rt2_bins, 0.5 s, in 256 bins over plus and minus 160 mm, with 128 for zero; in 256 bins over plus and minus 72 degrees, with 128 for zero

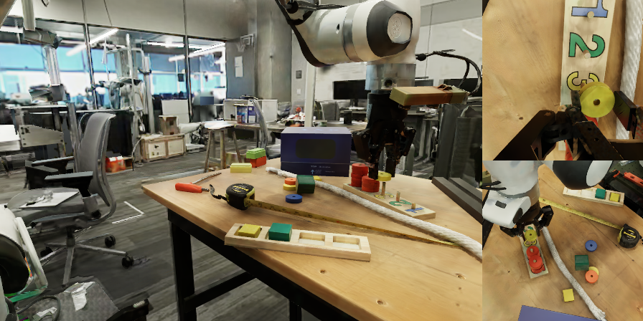R 687 -12 65, 3 0 -100, -93 37 -3, 36. Camera 63 -305 233, 62 75 -21, 77 -64 -2

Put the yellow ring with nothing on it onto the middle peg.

0 128 127 126 128 128 128 255
